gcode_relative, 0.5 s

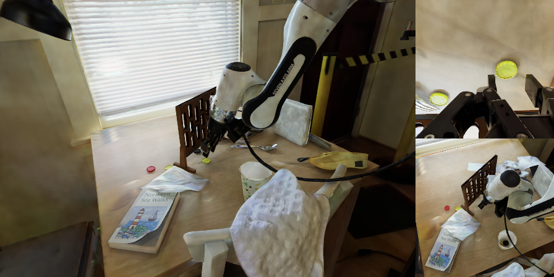R 709 221 48, 36 7 -93, -18 98 0, 40. Camera 169 731 501, 64 -60 -47, -71 -70 -6

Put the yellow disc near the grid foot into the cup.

G91 G1 X0.2 Y-0.1 Z-0.6 A0.0 B0.0 C0.0 S40.4
